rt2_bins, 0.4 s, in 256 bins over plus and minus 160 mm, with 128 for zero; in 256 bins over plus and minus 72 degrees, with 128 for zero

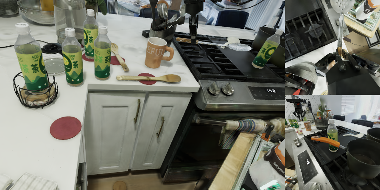R 511 -114 182, -29 -13 -95, -44 90 1, 20. Camera 210 625 461, 44 -64 -63, -74 -66 15

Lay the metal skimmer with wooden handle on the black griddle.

0 113 41 115 128 127 98 254
